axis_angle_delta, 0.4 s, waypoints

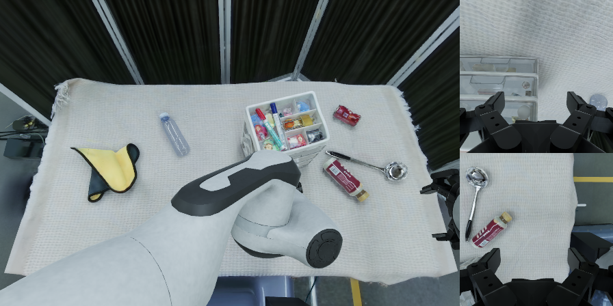R 334 -450 319, -2 -2 -100, -100 -1 2, 85. L 425 -120 166, 53 15 -84, -32 95 -3, 80. Camera 246 -18 852, 37 1 -93, 3 -100 1

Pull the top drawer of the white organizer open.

right position: -0.2 0.2 0.1; rotation: 0.29 -0.92 0.27 0.2
left position: 1.4 -2.6 -1.7; rotation: 0.46 -0.33 -0.82 4.0; gripper: 8.0
